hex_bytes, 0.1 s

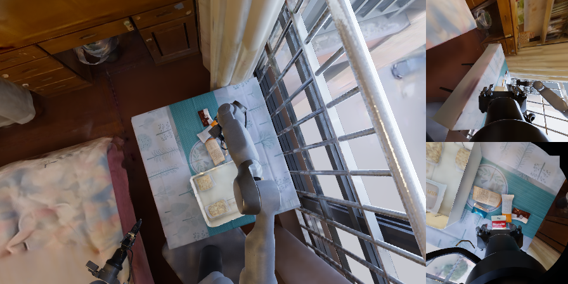R 67 1302 189, -1 100 1, -70 -1 71, 78. L -302 1204 -233, 41 43 80, 19 -90 38, 46. Camera 1361, 1 100 9, 100 -1 0

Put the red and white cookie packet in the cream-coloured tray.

7ED81080B7FF7FE7F81E080080080080080080079E
